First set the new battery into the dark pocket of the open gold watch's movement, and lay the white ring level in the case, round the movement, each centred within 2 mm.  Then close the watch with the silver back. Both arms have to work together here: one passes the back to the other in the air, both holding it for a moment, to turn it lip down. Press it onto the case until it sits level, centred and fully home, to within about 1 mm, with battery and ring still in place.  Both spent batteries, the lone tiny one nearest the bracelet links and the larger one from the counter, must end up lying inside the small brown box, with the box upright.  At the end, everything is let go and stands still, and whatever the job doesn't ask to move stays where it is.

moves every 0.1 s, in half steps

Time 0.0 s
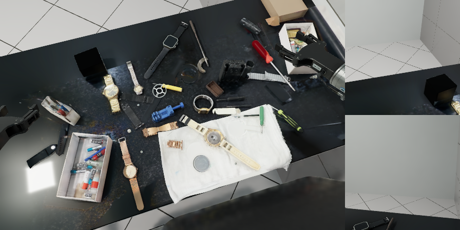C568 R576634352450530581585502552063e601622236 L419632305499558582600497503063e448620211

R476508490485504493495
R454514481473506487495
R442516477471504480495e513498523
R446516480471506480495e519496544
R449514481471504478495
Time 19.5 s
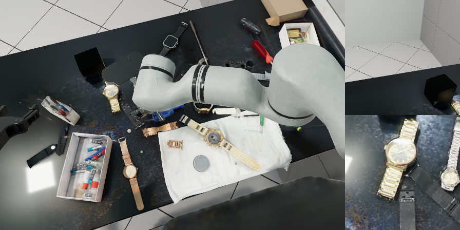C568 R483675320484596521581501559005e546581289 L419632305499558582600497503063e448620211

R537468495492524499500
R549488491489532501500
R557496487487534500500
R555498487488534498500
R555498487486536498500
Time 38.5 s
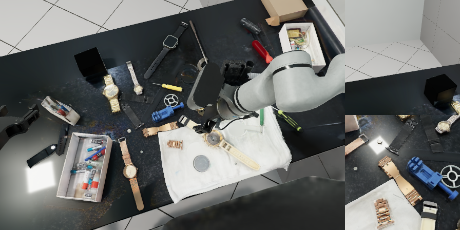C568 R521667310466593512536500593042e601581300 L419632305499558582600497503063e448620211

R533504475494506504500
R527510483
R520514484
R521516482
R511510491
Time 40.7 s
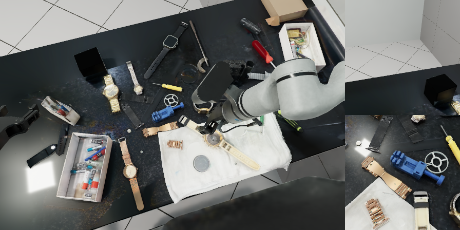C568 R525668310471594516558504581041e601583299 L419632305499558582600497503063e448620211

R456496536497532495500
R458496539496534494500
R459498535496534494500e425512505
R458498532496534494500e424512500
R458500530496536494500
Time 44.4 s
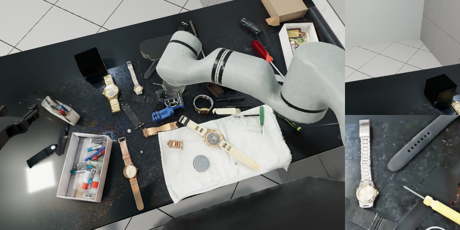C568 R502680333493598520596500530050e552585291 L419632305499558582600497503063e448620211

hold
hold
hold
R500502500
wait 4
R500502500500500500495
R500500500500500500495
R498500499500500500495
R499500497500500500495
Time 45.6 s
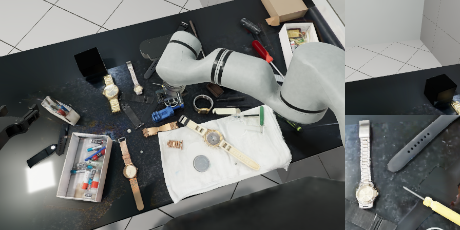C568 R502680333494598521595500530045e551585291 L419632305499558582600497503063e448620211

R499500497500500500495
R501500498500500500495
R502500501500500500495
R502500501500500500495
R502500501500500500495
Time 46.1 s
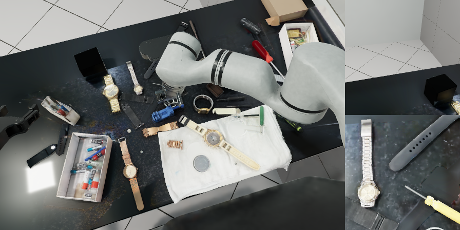C568 R501680333493598521595500530042e552585291 L419632305499558582600497503063e448620211

R502500501500500500508
hold
hold
hold
R501490503
R501480504
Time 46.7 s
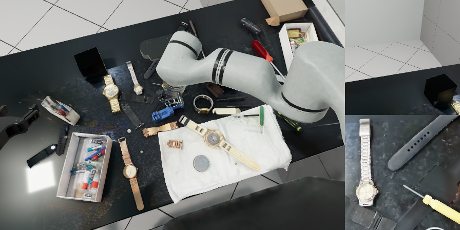C568 R502680333494598520595500530042e553585292 L419632305499558582600497503063e448620211

R496462505
R493446502
R511450487501506503500
R531460470501510503500
R553484461501512498500
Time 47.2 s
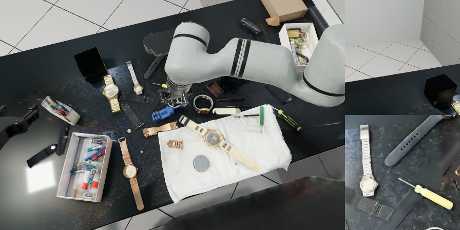C568 R504670328494598520597501526042e560583297 L419632305499558582600497503063e448620211

R555496461501514498500
R540500467500510500500
R540500467502510501500
R545500458502512501500
R541500465500510500500
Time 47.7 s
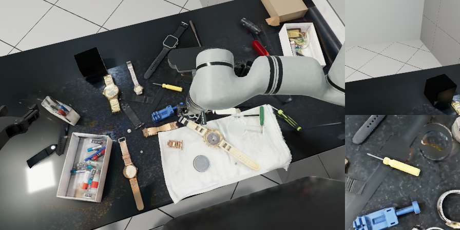C568 R517670317496598521599501514042e572587299 L419632305499558582600497503063e448620211

R540500467500510500500
R542500461502512501500
R540500463500510500500
R530502472500508500500
R526504479502506501500
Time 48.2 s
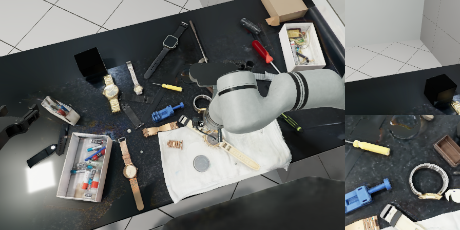C568 R527671307499598521600500503042e580591298 L419632305499558582600497503063e448620211

R521506480500504500500
R516504484
R509502492502502501500
R506504496e505514491
R504506495
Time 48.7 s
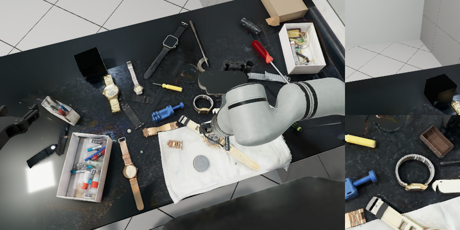C568 R532672304500598522600500501042e583594296 L419632305499558582600497503063e448620211

R501508490
R503508492
R503508492
R500504494
R497502497
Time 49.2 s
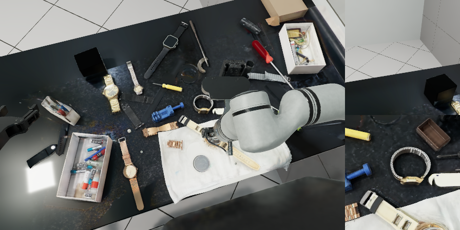C568 R533674302500598521600500501042e584596295 L419632305499558582600497503063e448620211

R494500500
R494498500
R494498500
R496498501
R496498501
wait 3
R498506499500502500500
R498512499500506500500
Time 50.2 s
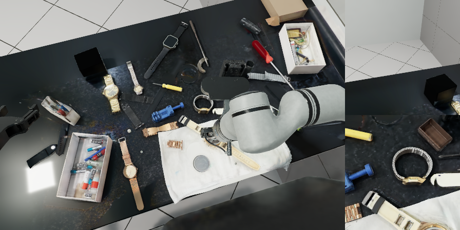C568 R532675302499598522600501500042e584596295 L419632305499558582600497503063e448620211

R501512498
R503512497
R503508499
R503504497
R503502499
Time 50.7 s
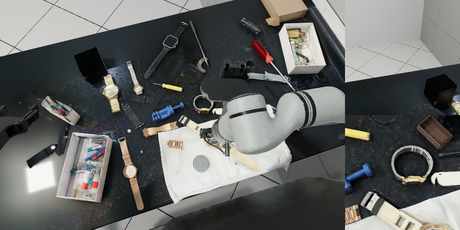C568 R532676302500598522600501499042e584597295 L419632305499558582600497503063e448620211

hold
hold
R503502499
hold
hold
hold
R503502499
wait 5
R503500499500500500514
R503500499500500500509
hold
hold
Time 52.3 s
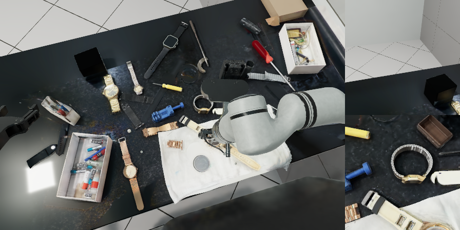C568 R533676302500598522600501499051e584597295 L419632305499558582600497503063e448620211

hold
hold
R502490501 L528508492494510504500
R502478501 L558516485489518509500
R494474504 L558518485487518508500
R504466508501498504500 L556520485487518508500
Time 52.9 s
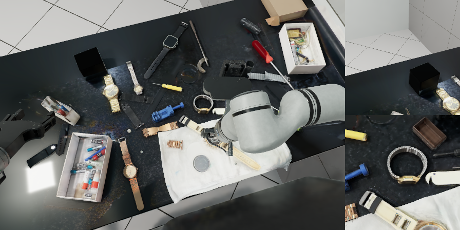C568 R534673302500598521600500499051e585595295 L429635303505564577600502492063e448620210

R515458507498498506500 L561520482485520512500e485494487
R520462511 L556516485488518511500e484494486
R521472507496496513500 L552518483488518511500
R522478505492490523500 L561520482486520510500
R525484508491494520500 L556516485489518509500
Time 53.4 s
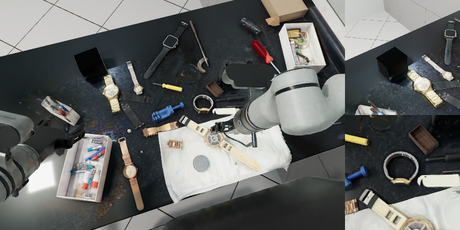C568 R539666302489598515599511504051e600592295 L445639299511573568596509474063e445619210

R525484508491496520500 L555516487488518511500
R525480506490494524500 L563518483485520512500e484490518
R527484507491496520500 L558514485489520509500e480488516
R527484507491496520505e573492452 L551516485488520511500
R527480507491492522505e571492445 L560518484485520512500
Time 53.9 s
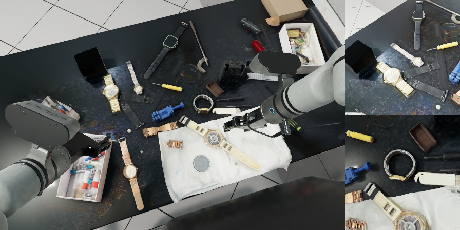C568 R545662302471596506596528509052e619589286 L458643295515581557590513459063e443617214

R527484507491496520500 L557514487489518509500
R527484507491496520500 L557514487489520509500e485484533
R530482506491494522500 L562518485486522510500e480480542
R525482506491498520500 L553514486488520511500
R525482506489498520505 L553514486488518511500
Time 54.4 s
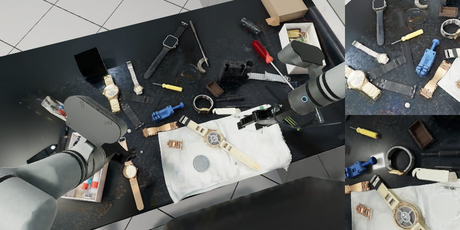C568 R553658303453588494587548512056e632586274 L475648290516589543579514441063e442614226

R527480507490494524505 L562518485488522511500
R525482506491494520500 L559514488491520510500e494474551
R525482502489494520500 L557516487488518511500e492466556
R526478504490492524500 L559520488485524512500
R522484505489496520500 L550516489489520509500
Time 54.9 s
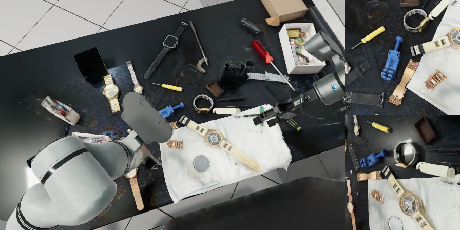C568 R561654304438576482575565513060e634587271 L490653287515594530566513426063e445608240

R506490502495498509500 L552518488489520509500
R495492503 L561526488485522512500e524466561
R494494504 L549516493491518508500e506462551
R496496505 L544518495493516508500
R496496507 L551530494489516509500
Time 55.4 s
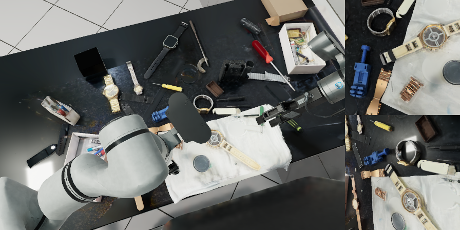C568 R561653304436574480574566512060e634587271 L502659284510598518553510416063e451603251

R497498503 L542518495494512504500e522478530
L539520496494512506500e521472532
L547532499489518509500
L558534496489520509500
L550530495489516507500
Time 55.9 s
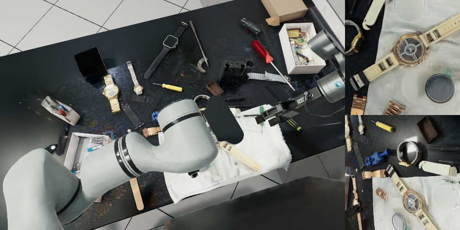C568 R561653304436574481573567513060e633587272 L514667283505600508540505409063e462598258

L541526497492514506500e538472525
L523514499497508503500e514470521
L516508501497508501500
L514512502497506503500
L520514498495506503500
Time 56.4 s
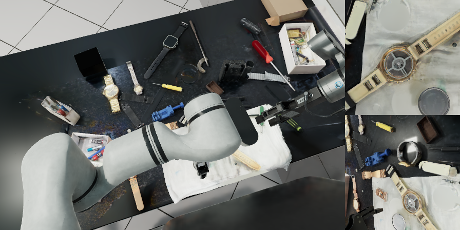C568 R561653304436574481573567513060e633587272 L519671283502600503533502406063e468594262

L518510496495506503500e518476514
L515508499e513470517
L511506504499504502500
L510506501499504502500
L511508497497504501500
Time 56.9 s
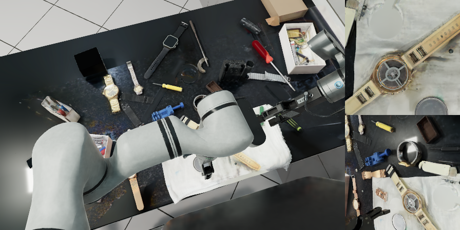C568 R561653304436574481573567513060e633587271 L523673283501600501530501405063e472590264

L509508497497504501500e513480511
L507502498e507480511
hold
hold
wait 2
L499512502
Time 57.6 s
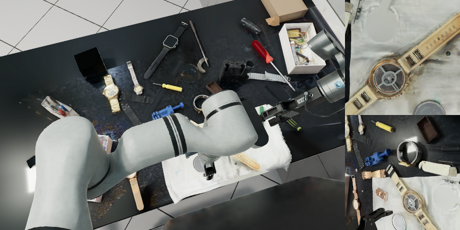C568 R561653304436574481573567513060e633587271 L524674283500600500529500404063e474588266

L502520501
L503520499
L503514499e504488506
L500512500e504484508
L501510503
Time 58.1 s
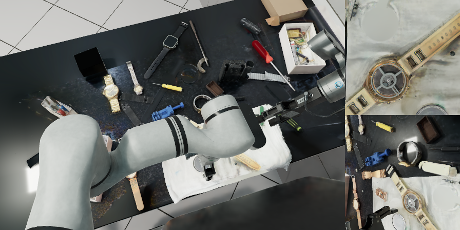C568 R561653304436574481573567513060e633587271 L524678283500600500529500404063e474587266

L500512500
L503512499
L501514498
L501508498500502500495e504490506
L501504498500502500495e504488506
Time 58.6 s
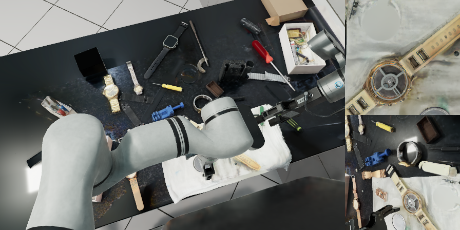C568 R561653304436574481573567513060e633587271 L524680284500600501529501404061e475586266

L501504498500500500495
L501504492497502501495
L500504494497502501495
L500504494498500499495
L501504492498500499495
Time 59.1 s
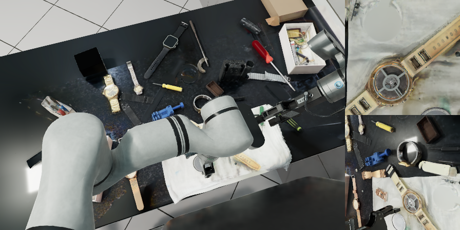C568 R561653304436574481573567513060e633587271 L524680284500600501528501404054e475586266

L501504492498500499495
L500504494497500501495
L500502494497500501495
L501502492498500499495
L501502492498500499495
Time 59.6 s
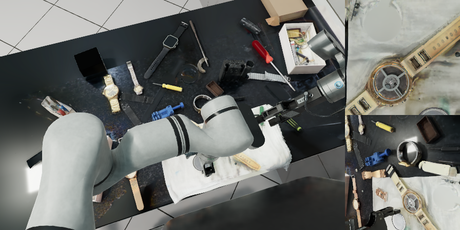C568 R561653304436574481573567513060e633587271 L524680284500600500529500404048e475586266

L500502494500500500495
L500502494500500500495
L499502496498500499508
L499502497
L499502497
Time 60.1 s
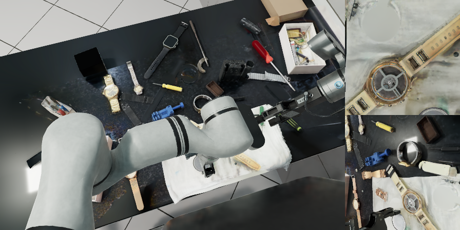C568 R561653304436574481573567513060e633587271 L524680284500600500529500404048e474586266

L499502497
L499502497
L499502497
L499502497
L499502497
L499502497
L499502497
L499502497
L499502497
L499502497
R492494497499500510500 L497488497501500498500
R485488493495500522500 L497474497502500494500
R482486490492500525500 L493460502507500479500
R480484489494500525500 L489454503509500467500
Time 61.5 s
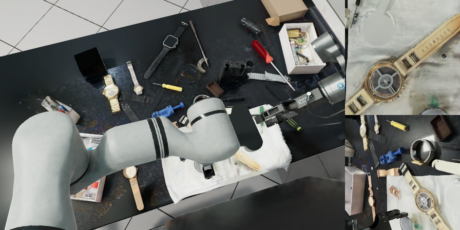C568 R559651303427564479563576512060e632591271 L524673282511599502527499404048e464586265

R480482489494500525500 L481456506512498464500
R480484489492500525500 L481456506512498464500
R480486491494500523500 L481460506512498464500
R477484492496500524500 L479462508512496464500
R474484489494498523500 L480466504510496463500
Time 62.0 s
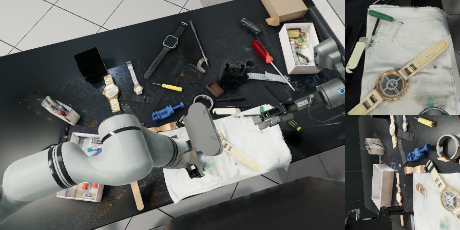C568 R554648301415546476546589509060e628597270 L520663282543589512527500404048e436589251

R468484487494498523500 L482470503510496463500
R451482482494498523500 L482472503510496463500
R439482475494500523500 L480472502510496463500
R432482471496500524500 L478472503508494463500
R434484472494500523500 L478472503507494465500
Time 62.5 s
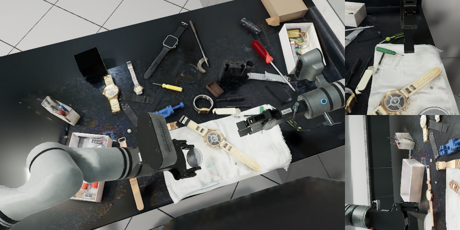C568 R540644295407527474527596505060e622604268 L516655282570569520526502404048e422594228

R433484474494498523500 L478472503507494465500
R433486474494498523500 L478472501506496462500
R431484473494498523500 L481472500504496461500
R432484471494498523500 L485468499507496460500
R435486474495498522500 L486468498508498463500
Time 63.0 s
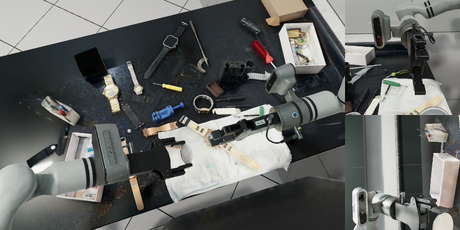C568 R525640289404509472508600502060e614612265 L512649283586544526528502404048e424602212

R442490477496500518500 L486472498505498466500
R459492484496500511500 L492480499504498476500
R468496487 L492480499506500477500
R472498491 L490478499508500475500
R474498489 L492478499506500477500
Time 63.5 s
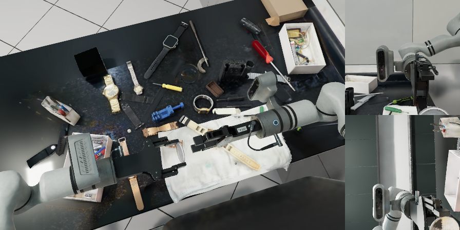C568 R515639285404500472500600500060e607616264 L508643282594520528529501404048e430609210

R485502493 L498486499502500486500
R487502494 L497488501503500491500
R487502496 L495488503504500489500
R485500493 L495488503504500489500
R487500494 L497486501504500489500
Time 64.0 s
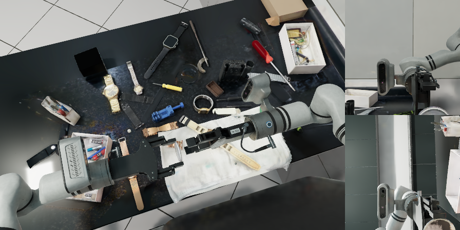C568 R511639284404500472500600500060e606617263 L507641282595507529529500404048e433611212

R487502494 L496488501504500489500
R487502494 L496488501504500489500
R489500494 L498490499503502491500
R495500496 L500492500
L501494503
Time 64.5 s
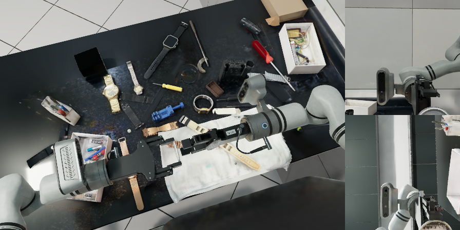C568 R508638284404500472500600500060e605618262 L506639282596500528528499404048e435612215

hold
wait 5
R494500498
R489498496
R491498497
R491498497
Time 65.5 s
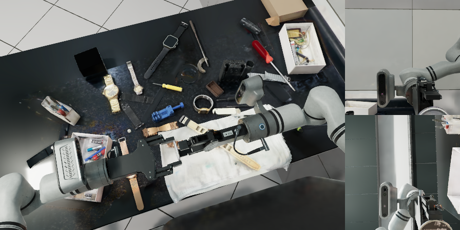C568 R507638283404500472500600500060e604618262 L506638283596500528528500404048e435612215

R489500496
R492500497
R498500499500500500495
R500500500500500500495
R500500500500500500492
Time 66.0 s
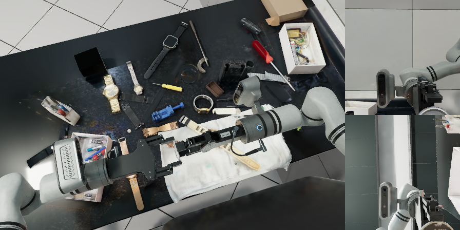C568 R505638282404500472500600500055e604618261 L506638283596500528528500404048e435612215

R500500500500500500492
R500500500500500500492
R500500500500500500492
R500498500500500500492
R500498500500500500495
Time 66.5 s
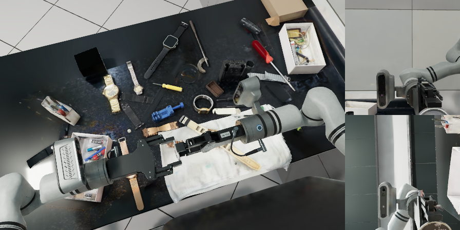C568 R505639282404500472500600499048e604618261 L506638282596500528528500404048e435612215

R500498500502500501495
R500498500502500501506
hold
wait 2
L500502500499500502515
L500502500499500502515
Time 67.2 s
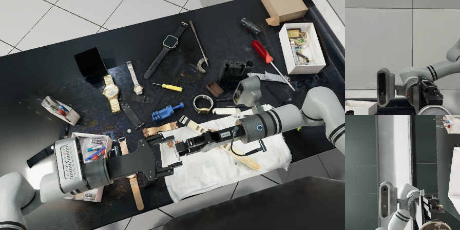C568 R505638282404500472500600500048e604618261 L506639283596500528528500404057e435612215

L499500497500500500510
hold
hold
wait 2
R517504506 L481498494
R534504511 L463498490
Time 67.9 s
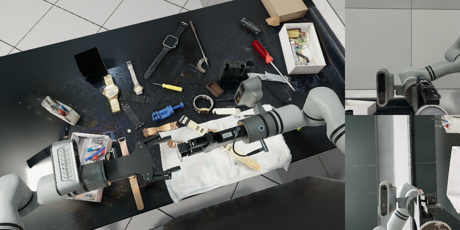C568 R508639282404500471500600500048e605618261 L504639281596500528528499404062e434611214

R534508518501502485500 L443498487499498510500
R524514516503504472500 L436496483496498518500
R515514511504504480500 L453500489498498514500
R515518511504504480500 L453502489497500516500
R515522511503504472500 L440498484493500521500
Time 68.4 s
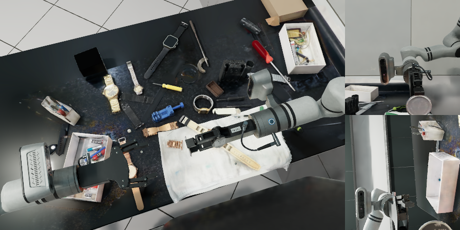C568 R512642286405518474519598501048e612615261 L490638277595513528528500404062e426605210

R513518511506504477500 L447498489496498518500
R514520509506504477500 L447500487496500520500
R518522510505504472500 L439500482492500523500
R515516511505504478500 L449498487496500518500
R513518511505504478500 L450500486496500518500
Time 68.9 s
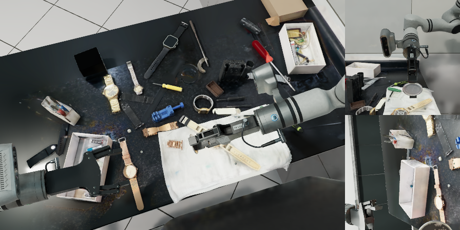C568 R516647288410539479539592503048e619610262 L477637274591530527528500404062e419595205

R515522511505504472500 L439498482494500523500
R513516511506502477500 L447498487496498518500
R513514513506502477500 L448498485494500517500e488476492
R515520513505502472500 L437498481492500523500
R511514512507500479500 L449498489496500518500
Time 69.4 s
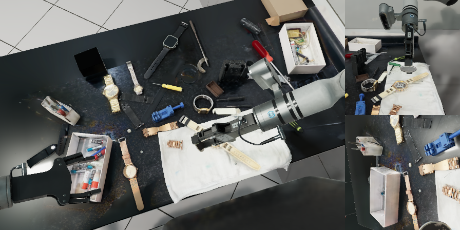C568 R519651291421559483559580503048e622604268 L463637269585547525529500404062e414587203

R511514510508502477500 L450498486496500518500
R515518511505504472500 L439498482494500523500
R513512513507502479500 L449496487494500517500
R513516513506502477500 L478498495497500508500
R517522512504502468500 L496500501
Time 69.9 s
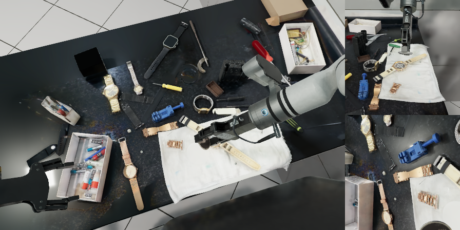C568 R523656293436576487576564502048e620599276 L453636266579557523528500404062e412580202

R518522516507502465500
R520522517509502465500
R518522516507502465500
R518520516507502465500
R512518515507502465500
